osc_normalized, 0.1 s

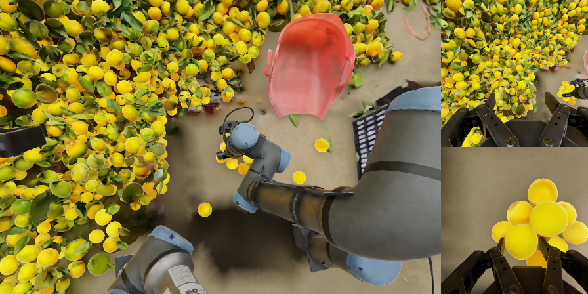R 381 -50 60, -1 1 -100, 16 -99 -1, 64. L 380 378 606, 49 -2 -87, -2 -100 0, 88. Camera 239 94 958, 20 -11 -97, -16 -98 8

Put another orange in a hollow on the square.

[0.000, 0.000, 0.000, 0.000, 0.000, 0.000, -0.62, 0.000, 0.000, 0.000, 0.000, 0.000, 0.000, -1.00]
